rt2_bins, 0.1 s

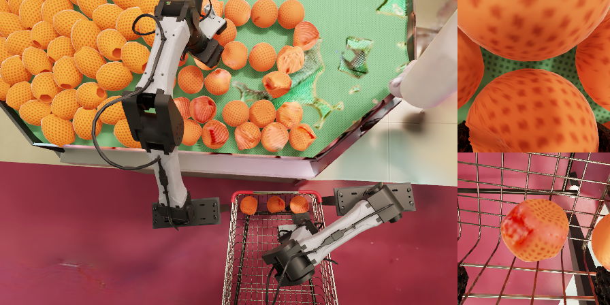R -115 -106 -372, -12 -4 -99, 99 5 -12, 93. L 454 163 91, 11 -9 -99, -63 -78 0, 73. Camera 15 30 896, 17 11 -98, -7 -99 -12

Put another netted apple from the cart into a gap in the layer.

0 128 128 126 128 128 128 0 128 128 128 128 128 128 69
